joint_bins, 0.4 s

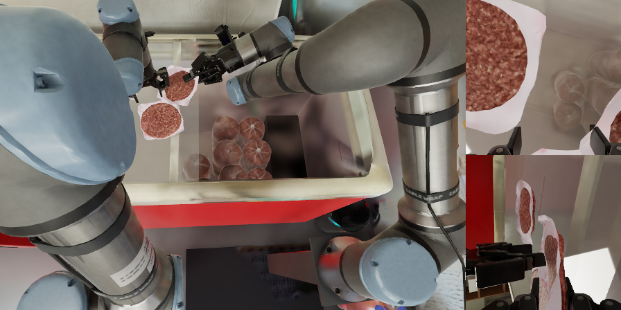R joints -66 -140 -99 -9 155 24, 563 73 30, -22 89 -39, 9 -38 -92, 26. L joints -87 -112 -115 -43 91 -12, 531 199 -2, 0 1 -100, 25 -97 -1, 70. Camera 56 41 722, 35 -10 -93, -10 -99 7

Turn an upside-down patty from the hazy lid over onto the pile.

130 127 128 132 127 132 74 128 128 128 128 128 128 204
